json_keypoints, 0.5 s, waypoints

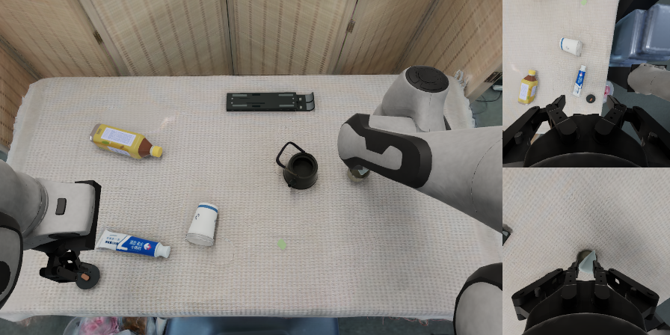R 529 -347 94, -1 0 -100, -76 -65 0, 28. L 327 247 296, -1 0 -100, -100 -2 1, 85. Camera 209 -41 855, 39 -1 -92, -6 -100 -2
{"right": {"points": [529.6, -346.8, 214.5, 546.8, -331.3, 94.3, 510.7, -362.2, 94.6]}, "left": {"points": [327.9, 247.1, 416.2, 274.2, 245.8, 296.8, 379.1, 247.8, 295.6]}}

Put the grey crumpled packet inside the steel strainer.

{"right": {"points": [527.0, -353.9, 195.3, 534.3, -347.3, 75.2, 519.1, -360.3, 75.3]}}
